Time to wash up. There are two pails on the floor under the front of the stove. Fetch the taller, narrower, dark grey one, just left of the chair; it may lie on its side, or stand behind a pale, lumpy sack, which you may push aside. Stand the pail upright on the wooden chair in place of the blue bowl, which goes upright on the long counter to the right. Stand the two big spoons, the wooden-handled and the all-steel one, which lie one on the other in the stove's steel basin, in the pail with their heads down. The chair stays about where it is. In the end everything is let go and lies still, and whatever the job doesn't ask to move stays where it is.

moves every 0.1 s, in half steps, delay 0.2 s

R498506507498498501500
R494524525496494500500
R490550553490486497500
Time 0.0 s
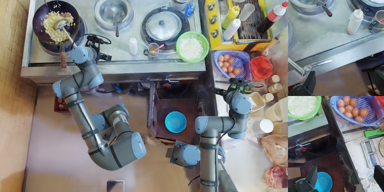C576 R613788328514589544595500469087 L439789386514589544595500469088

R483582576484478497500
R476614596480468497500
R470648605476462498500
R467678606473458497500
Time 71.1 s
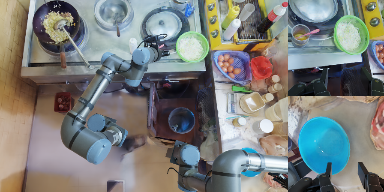C576 R686834213475593526566536434044 L528788387540580544591459491053

L416590665501492521500
L367622696497490527500
L307662722493488532500
L325648696493490528500
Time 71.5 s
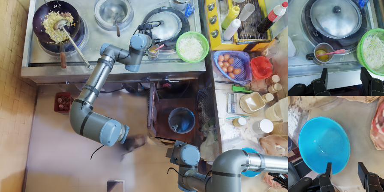C576 R686834213475593526566536434044 L514803416527584546596472496053

L304654663491492527500
L279662641488494526500
L301646620487494524500
L343612572491496516500
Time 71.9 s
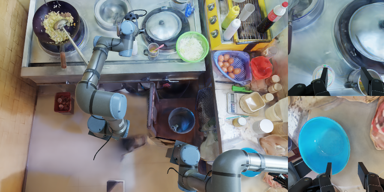C576 R686834213475593526566536434044 L481830448509590543599488502053

L396574542493498511500
L412564534495498508500
L478518510
hold
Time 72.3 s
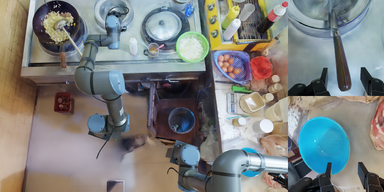C576 R686834213475593526566536434044 L452851463498593537600500505053

hold
hold
L501514504499496498500
L503524509499494498500
L505530513500492500500
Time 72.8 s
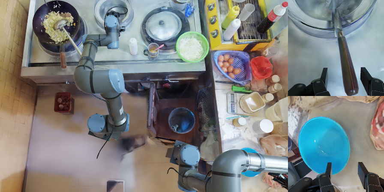C576 R686834213475593526566536434044 L450852463498593537600500505053

L504522511
L503522509500496500500
L503524509500496500500
L505532513500494500500
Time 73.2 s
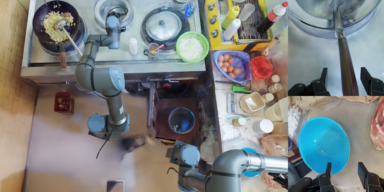C576 R686834213475593526566536434044 L451856465496593537600500509053

L506524511
L506524511500494500500
L505524509500494500500
L505530513500492500500
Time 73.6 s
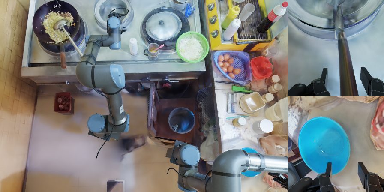C576 R686834213475593526566536434044 L451861467495593537599500512053

L503522509
L502512506500498500460
L503502501500500500460
L502502499500500500460
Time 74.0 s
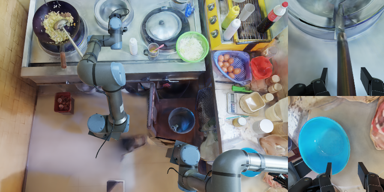C576 R686834213475593526566536434044 L452865469494593537599500516052

L502502499500500500464
L500502500500500500475
L500502500500500500475
L500502500498500501475
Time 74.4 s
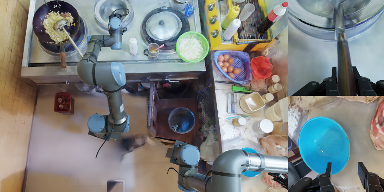C576 R686834213475593526566536434044 L452865469494593537599500516025

hold
hold
hold
hold
L502478495
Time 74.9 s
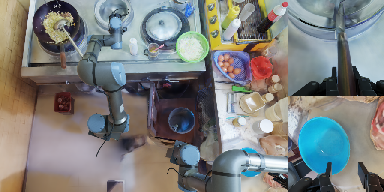C576 R686834213475593526566536434044 L452865469494593536599500516025

L503456490
L516422486500496496490
L526402488502494493490
L549390488502486489490
L563392492501482485490
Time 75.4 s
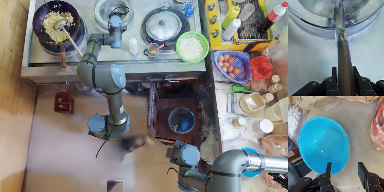C576 R686834213475593526566536434044 L454858467495593535599499517025

L575394490500478483490
L576396487498478482490
L575396479498478482490
L576396476498478482490
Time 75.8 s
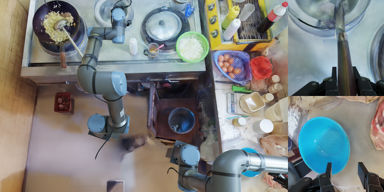C576 R686834213475593526566536434044 L465840465499594534595490528025

L574398469498478484490
L572396465496478484490
L568398458496476482490
L566398454494478483490
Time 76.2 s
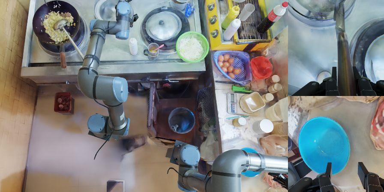C576 R686834213475593526566536434044 L479823460505595532589481542025

L564400449494478485490
L563398445494478485490
L559400440494478485490
L558402436494478485490
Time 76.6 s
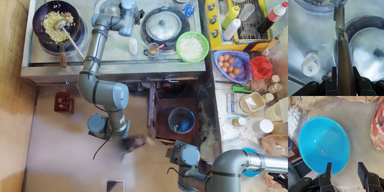C576 R686834213475593526566536434044 L491806451510595529580475555025

L554404433493480488490
L553404429493478486490
L547406425491478486490
L545408420491478486490
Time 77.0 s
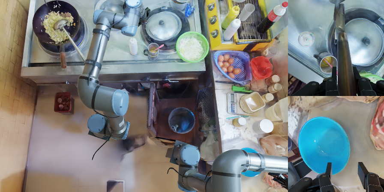C576 R686834213475593526566536434044 L501789440515595526569471566025

L540410417491480488490
L539410413491480488490
L533412411492480490490
L532414407492478490490
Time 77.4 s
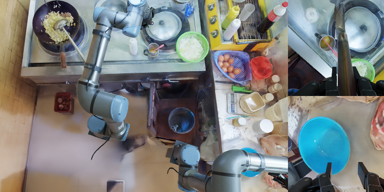C576 R686834213475593526566536434044 L509774425519596522557471577025

L518442440495486493490
L507470474499494496490
L499494498
L498496501
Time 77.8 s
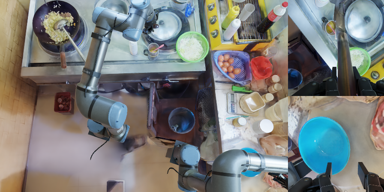C576 R686834213475593526566536434044 L514762412522596520547472584025

hold
L498496501
hold
L511502490500502500490
L542514459497510499490
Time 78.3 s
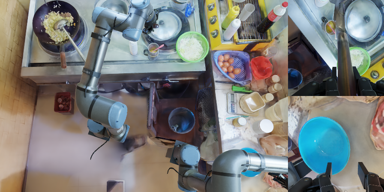C576 R686834213475593526566536434044 L514762412522596520547472584025

L588532410496520500490
L629552357494532500490
L651566308494540500490
L652580265492548501490
L642588224492552501490
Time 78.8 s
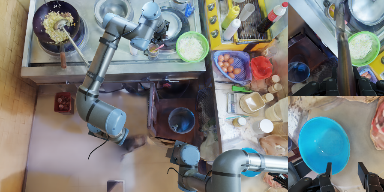C576 R686834213475593526566536434044 L534770390524596512561475575025

L583560314494534500490
L564562302494534502490
L548572271492540503490
L542564291494536502490
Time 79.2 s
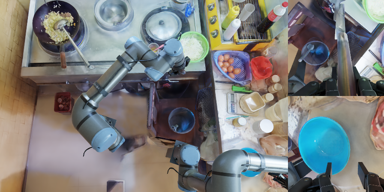C576 R686834213475593526566536434044 L552782354526597503577478560025

L515560303494534502490
L499566294495536504490
L481588234494546507490
L467572282495538504490
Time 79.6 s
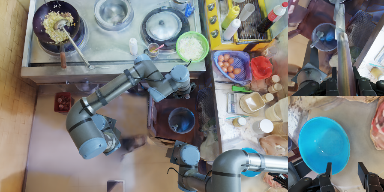C576 R686834213475593526566536434044 L558794317524597493589481542025

L462556337497528503490
L472534400499518503490
L486516456498508501490
L496504489
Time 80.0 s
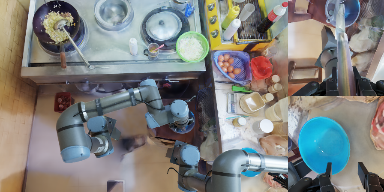C576 R686834213475593526566536434044 L553806279518597486597485521025

hold
hold
hold
L510512503
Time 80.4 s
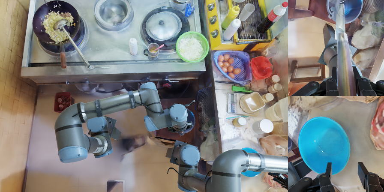C576 R686834213475593526566536434044 L552807276518597485597485519025

L538546510501500502490
L573598520500498504490
L600654527497498510490
L610698532495498510490
L607734531495498510490
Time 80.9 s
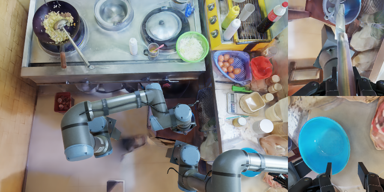C576 R686834213475593526566536434044 L560818278517597485597486519025

L591756528495498510490
L567762520495498510490
L540750515495498510490
L518722508495498508490
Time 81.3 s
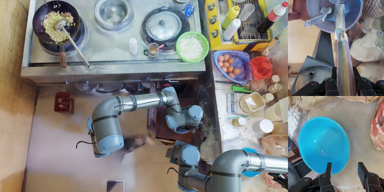C576 R686834213475593526566536434044 L580866284510598482598494521025

L504674505496498508490
L498610501
L498550501
L497514499
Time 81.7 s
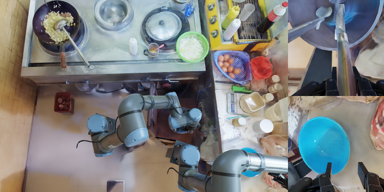C576 R686834213475593526566536434044 L583897285506598480598498522025

L497504499
L497504499
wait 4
L500504500
L500504500
L500506500
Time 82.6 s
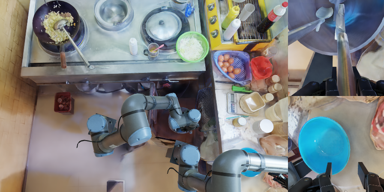C576 R686834213475593526566536434044 L582901285506598480597499522025

L500504500
L500506500
L500506500
L500506500
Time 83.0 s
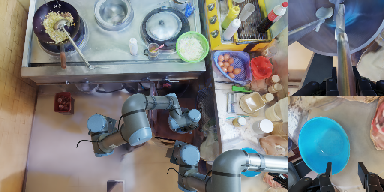C576 R686834213475593526566536434044 L582902285506598480597499522025

L500504500
L500504500
L500506500
L500506500
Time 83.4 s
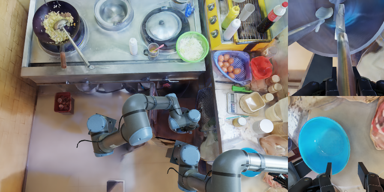C576 R686834213475593526566536434044 L582903285506598480597499522025

L500506500
L500506500
L500504500
L500504500
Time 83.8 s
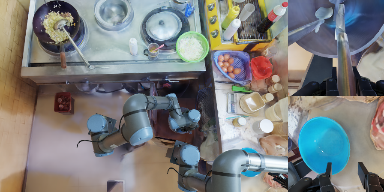C576 R686834213475593526566536434044 L582904285506598480597499522025

L500504500
L500506500
L500506500
L500506500
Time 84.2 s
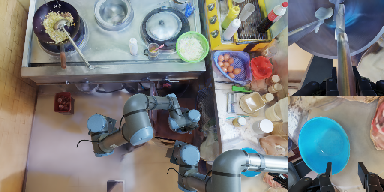C576 R686834213475593526566536434044 L582904285506598480597499522025

L500506500
L500506500
L500506500
L500504500
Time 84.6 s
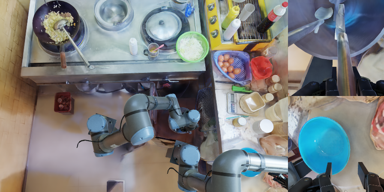C576 R686834213475593526566536434044 L582905285506598480597499522025

L498504501
L498506501
L500506500
L500506500
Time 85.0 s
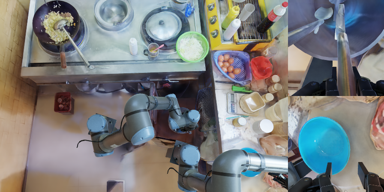C576 R686834213475593526566536434044 L582906285506598480597499522025

L500504500
L501504502
L500504500
L500506500
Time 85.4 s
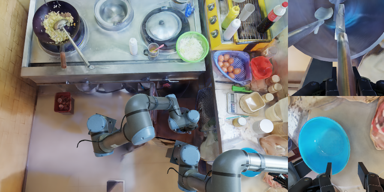C576 R686834213475593526566536434044 L582907285506598480597499522025

L500506500
L500506500
L500506500
L500504500
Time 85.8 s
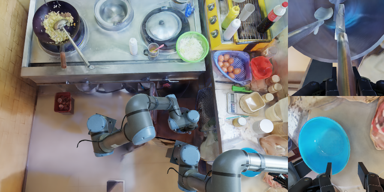C576 R686834213475593526566536434044 L582908285506598480597499522025

L500504500
L500504500
L500506500
L500506500
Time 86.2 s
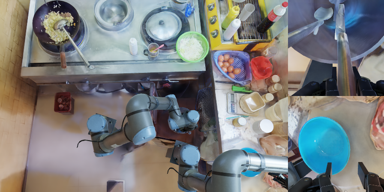C576 R686834213475593526566536434044 L582909285506598480597499522025

L500506500
L500506500
L500506500
L500504500
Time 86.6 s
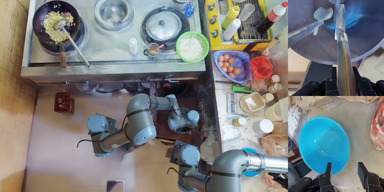C576 R686834213475593526566536434044 L582910285506598480597499522025

L500504500
L500504500
L500506500
L500506500
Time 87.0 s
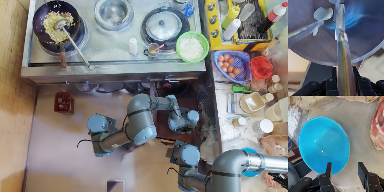C576 R686834213475593526566536434044 L582911285506598480597499522025

L500500500
L500500500
hold
hold
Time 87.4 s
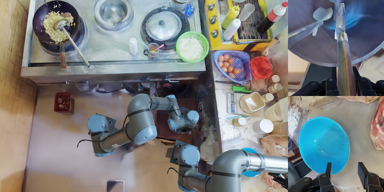C576 R686834213475593526566536434044 L582912285506598480598499522025

hold
L503498501500500500519
L502498499500500500519
L500500500500500500519
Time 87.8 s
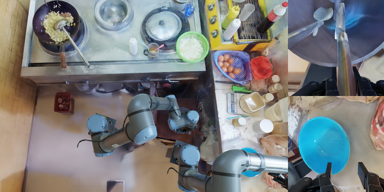C576 R686834213475593526566536434044 L582912285506598480598499522025

L500500500500500500512
hold
hold
hold
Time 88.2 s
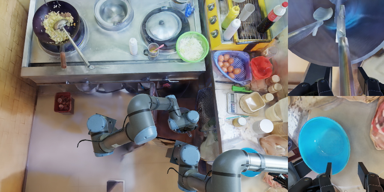C576 R686834213475593526566536434044 L582912285506598480597499522044

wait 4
L501476504
L505452507
L507414512
L507396512
L501376515
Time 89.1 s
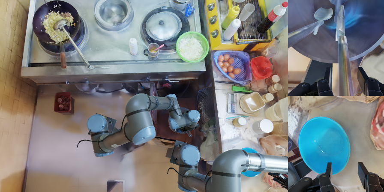C576 R686834213475593526566536434044 L583906286505598480598499522044

L497372514
L490370512
L486372509
L489418506
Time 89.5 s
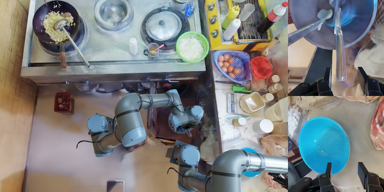C576 R686834213475593526566536434044 L582882288505598480598499522044

L497462503
hold
hold
hold
